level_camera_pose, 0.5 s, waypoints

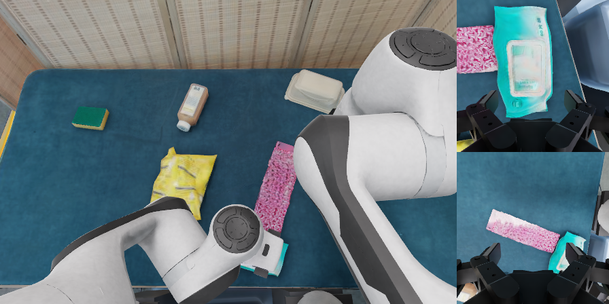R 195 572 205, 1 100 -1, 4 -1 -100, 85. L 4 774 58, 0 100 0, -36 0 -93, 85. Camera 882, -2 93 37, 100 2 0
R549643301501600499504499400085 L501693264500600500464500407085

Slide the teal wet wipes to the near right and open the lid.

R552644315500600500529500404085 L508704264500600500465500406085
